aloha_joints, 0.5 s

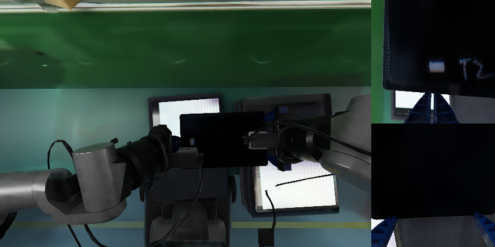R joints -45 -76 49 -125 105 -80 56, 279 -242 159, -2 9 -100, 100 3 -1, 100. L joints -41 52 -56 -135 -135 -72 -82, 271 26 160, 20 -44 -88, -98 -6 -20, 3. Camera 300 -1 734, 4 1 -100, -1 -100 -1
[-0.712, 0.914, -0.971, -2.361, -2.348, -1.252, -1.439, 0.03, -0.779, -1.318, 0.863, -2.176, 1.828, -1.390, 0.980, 0.98]

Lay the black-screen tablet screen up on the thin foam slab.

[-0.532, 1.102, -0.985, -2.598, -2.446, -1.228, -1.485, 0.03, -0.876, -1.199, 1.053, -2.420, 1.986, -1.412, 1.334, 0.97]
